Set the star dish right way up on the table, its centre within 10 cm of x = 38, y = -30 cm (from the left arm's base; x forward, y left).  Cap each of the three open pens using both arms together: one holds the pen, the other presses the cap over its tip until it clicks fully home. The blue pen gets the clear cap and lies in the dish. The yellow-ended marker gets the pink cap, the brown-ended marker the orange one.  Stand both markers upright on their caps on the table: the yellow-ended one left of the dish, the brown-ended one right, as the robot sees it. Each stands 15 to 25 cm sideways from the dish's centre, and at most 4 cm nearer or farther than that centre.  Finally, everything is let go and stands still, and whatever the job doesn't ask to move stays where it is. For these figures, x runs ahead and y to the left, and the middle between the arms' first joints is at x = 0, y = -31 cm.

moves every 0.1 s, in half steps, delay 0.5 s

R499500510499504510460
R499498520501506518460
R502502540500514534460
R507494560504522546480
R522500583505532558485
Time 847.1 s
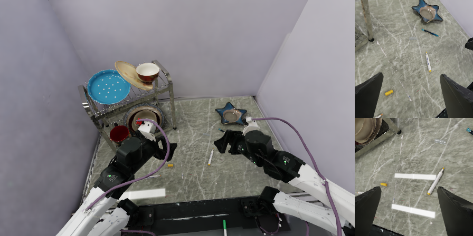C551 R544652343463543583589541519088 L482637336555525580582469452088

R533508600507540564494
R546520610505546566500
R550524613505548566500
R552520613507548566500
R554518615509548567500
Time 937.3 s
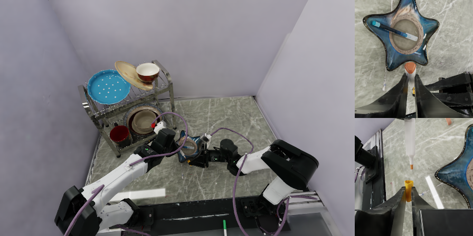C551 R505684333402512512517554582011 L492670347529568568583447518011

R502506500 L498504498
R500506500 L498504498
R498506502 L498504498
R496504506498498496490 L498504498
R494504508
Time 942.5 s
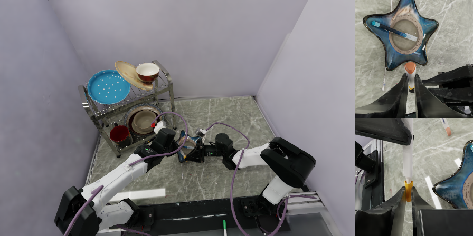C551 R500680337401512510515553584011 L492670347528568568583447518011

R493472516508506506490 L505518482490506501490
R493472516508506506490 L505518482490506501490
R493472516508506506490 L505518482490506501490
R493472516508506506490 L505518484492506502490
R493472516508506506490 L505516484492506502490
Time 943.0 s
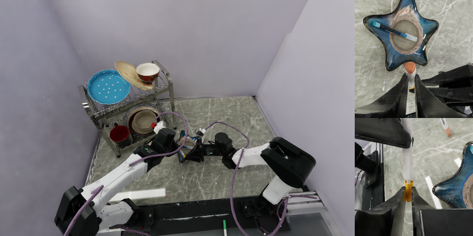C551 R500679338401512510515553583011 L492670347528567568583447519011

R495472516508506506490 L505516484492506502490
R495474514508506506490 L505516484492506502490
R497478512508506506490 L505514486492506502490
R499478512508506506490 L505514486494504502490
R499478512508506506490 L503514486494504502490
R499478510508506506490 L503512488494504500490
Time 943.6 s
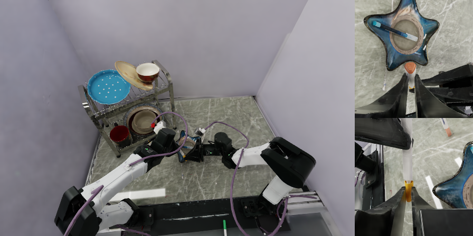C551 R499679338401512510515553583011 L492670347528568568583447519011

R499478510508504506490 L503512488494504502490
R497480510508504506490 L503512486494504502490
R498480508508504506490 L503514486492506502490
R498480508508504506490 L503514486492504502490
R498480508508504506490 L503514486492506502490
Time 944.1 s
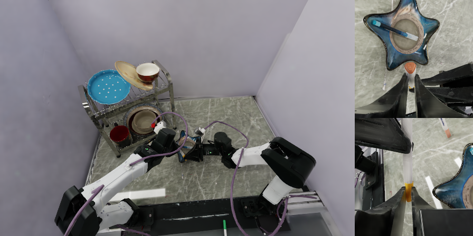C551 R499679338401513510516553583011 L492670347528568568583447519011

R500480508508502506490 L503514486492506502490
R498480508508502506490 L505514486492506502490
R500480508508502506490 L503514484492506502490
R498480508508502506490 L503514486492506502490
R500480508508502506490 L505514484492506502490
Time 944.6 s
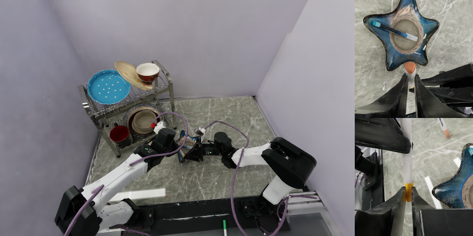C551 R499679338401513511516553583011 L492670347528568568583447519011

R500480508508502506490 L505514484492506502490
R500490504504502504526 L502510492496504502490
R500498502500500500526 L500506498498502502490
R500498502500500500523 L500504498
R505530482490494492500 L491490516508494500490
R522570461477484481500 L486478529514488499490
R537584450471478475500 L484474535518486499490
R569578437467476474500 L480470543524490499490
R598574423465472472500 L477466551528494499490
R628576390461472470500 L499458564542506498490
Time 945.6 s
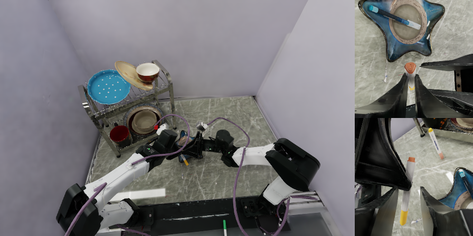C551 R497668344402502519517545588035 L494674342532574559584449518011

R641582365459470470500 L518448577556514497490
R633584363459472472500 L556446585570530496490
R616582376459472476500 L586450588578542496490
R581586406461478478500 L610462584580552500490
R556594429459480480500 L622466574582558502490
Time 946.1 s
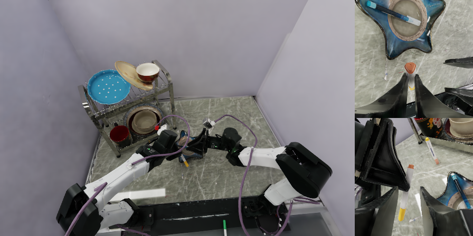C551 R508662344402499521519542589035 L495674342534573559585449514011

R529608437455480478500 L625462570582558500490
R515614445451478477500 L623458570582558498490
R507616446449478477500 L622452572582558496490
R505614448451478479500 L628440577583560492490
R505612448451478479500 L634426579585562488490
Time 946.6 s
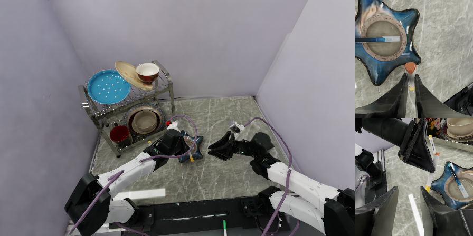C551 R528653334403496523520533592035 L509677349553557562583451474011

R505610448453478482500 L634424579585564486490
R504602452455480482500 L628432579581558486490
R504576458463482486500 L622442576577556488490
R504544468474486491500 L600456573565538485490
R503524478482490495500 L581466570555524483490
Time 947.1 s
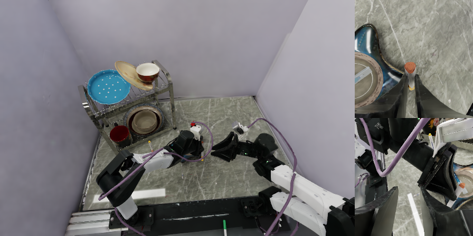C551 R530654333403498523521534592035 L531686353575546547564468430011

R503516484486494495500 L549476561543508482490
R502512492490498497500 L529480554533498484490
R500508496494500498500 L514482547527492487490
L506492544520490491490
L502498542516488495490
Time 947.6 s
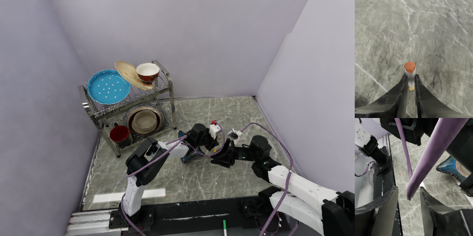C551 R530665328401507515516547587035 L551689361590534528533489406011

L498502540512488497490
R500498502 L494502538512486499490
R500498502 L492502538510486501490
R500498502 L492502538510486501490
R500498502 L492502538510486501490
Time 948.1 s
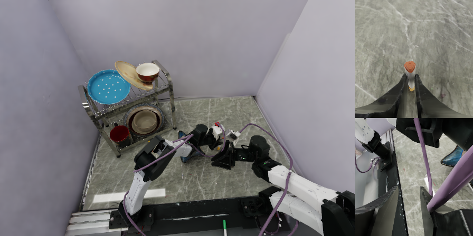C551 R530667327401509513516551585035 L556690363593526526528495404011

L492502538510486501490
L492502538510486501490
R500496502 L492502536508486500490
R500496502 L493502528506488502490
R500496502 L493502522504488502490
R500496502 L493502516502492502490
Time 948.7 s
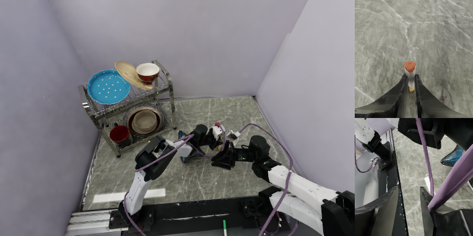C551 R530667327401509513516551585035 L556690363593525525527496404011

L494502510500494502490
L496502506
L496502502
hold
hold
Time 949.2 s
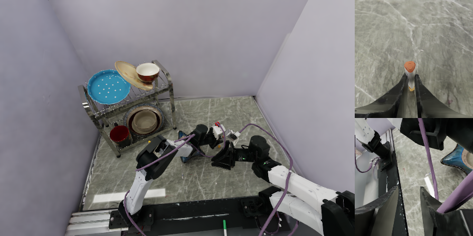C551 R530667327401509513516551585035 L556690366592524530531499405011

hold
hold
hold
hold
hold
